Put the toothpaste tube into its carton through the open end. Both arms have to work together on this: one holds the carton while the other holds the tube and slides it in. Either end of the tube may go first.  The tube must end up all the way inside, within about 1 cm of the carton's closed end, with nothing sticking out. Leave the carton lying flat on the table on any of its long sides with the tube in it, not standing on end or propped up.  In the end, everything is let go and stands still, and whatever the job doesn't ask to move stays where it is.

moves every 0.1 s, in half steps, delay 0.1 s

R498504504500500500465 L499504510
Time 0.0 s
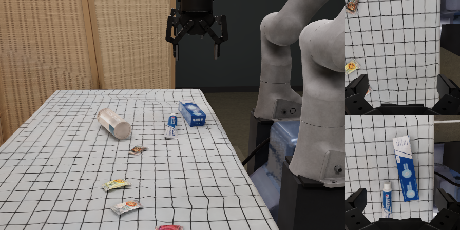C517 R517531605499600500600501499085e636448603 L516532478502600497600498498085e634448479

R498508506500500500465 L501510522
R493518514498500500468 L501522548
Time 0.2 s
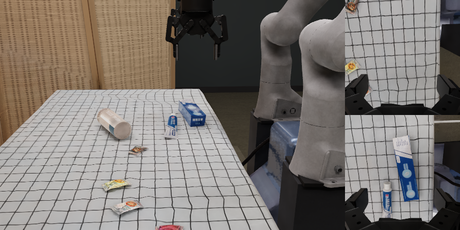C517 R517531605499600500600501499077e636448603 L516532478502600497600498498085e634448479

R489528521498500500478 L500534574
R491532522498500500487 L500536574
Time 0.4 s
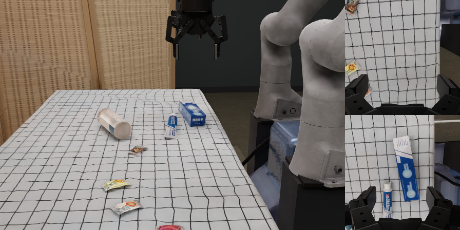C517 R516531605498600499600502499058e636448604 L516532481502600497600498497085e633448479

R489538525496498498500 L501544582
R488542529 L501546586
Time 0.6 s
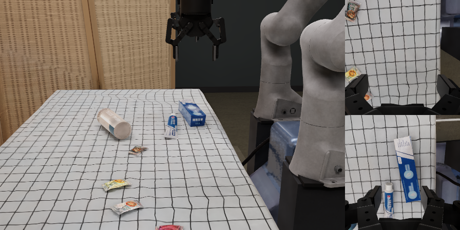C517 R516533607498600498600502498050e635448604 L516534486502600496600498497085e633447479

R488540527496498498500 L501544580
R486542529494498498500 L503546586504494500500
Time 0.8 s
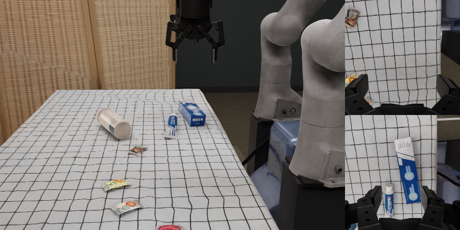C517 R515535608498600497600502498050e634447604 L516537492502600496600498497085e631447479

R486544529492498498500 L503546590504494500500
R486540527492498498500 L503544582504494500500
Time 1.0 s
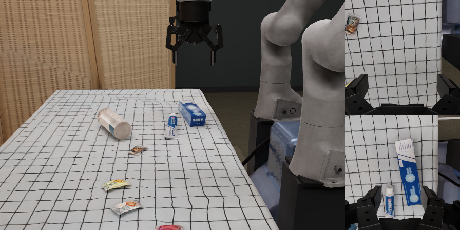C517 R515537610498600496600502498050e633447604 L516539497502600496600498497085e630446479

R486542527492498498500 L503544586502494500500
R486542527490498499500 L503546590502492500500
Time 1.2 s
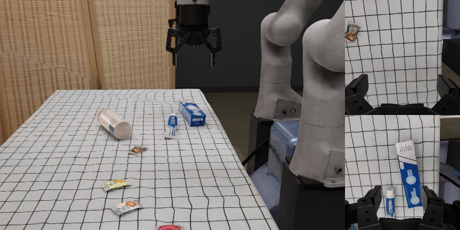C517 R514539612499600494600501498050e631446605 L516542503501600496600499498085e628445479

R487540523490498499500 L503542582504492500500
R489542523488498499500 L503544586504492500500
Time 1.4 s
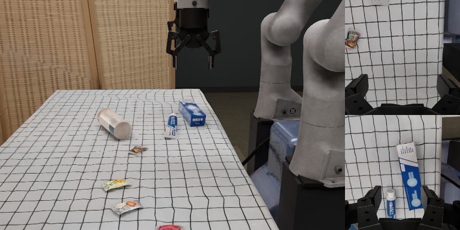C517 R513541614498600492600501498050e629445606 L516544509501600496600499499085e625444480

R487542523488500497500 L501544590504492498500
R487540519490500497500 L501540584504494498500
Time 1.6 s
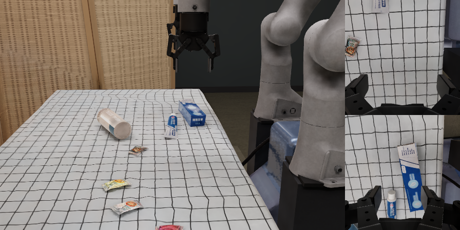C517 R512543616498599490600501498050e627444606 L516547515501600497600499500085e623444481

R487542521490500497500 L499540590504494498500
R485542523488498499500 L498538596504492498500
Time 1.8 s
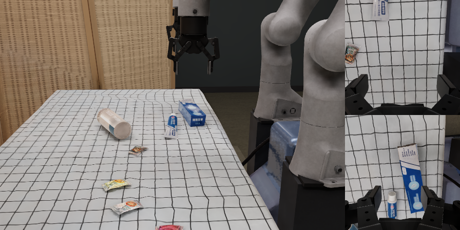C517 R512546618499599488600501498050e625444607 L516549520500600497600500500085e620443481

R485538521490498499500 L497536590504492498500
R485538525488498499500 L499538594504494498500
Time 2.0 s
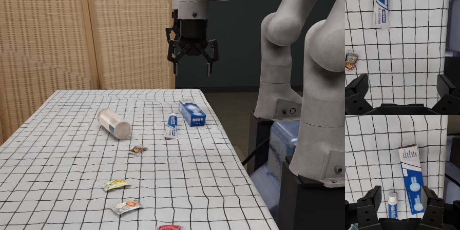C517 R511548619499599486600501498050e622443607 L516552526500600497600500501085e617442483

R485538525488498499500 L498540598504494498500
R483536523490500497500 L499536590504494496500
